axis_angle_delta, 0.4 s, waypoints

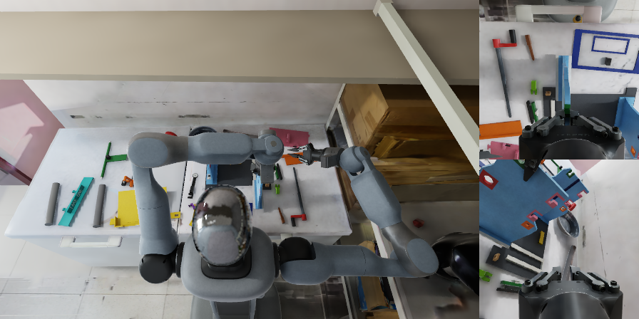R 485 -257 264, 51 67 -55, 68 8 73, 15. L 365 -122 266, 27 1 -96, -2 100 0, 8. Camera -174 -43 1177, 56 1 -83, 1 -100 -1

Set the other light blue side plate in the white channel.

right position: 0.0 0.0 0.0; rotation: 0.85 -0.47 -0.22 0.1; gripper: 1.7
left position: 0.4 -0.5 -1.7; rotation: -0.87 0.19 0.46 0.3; gripper: 0.0
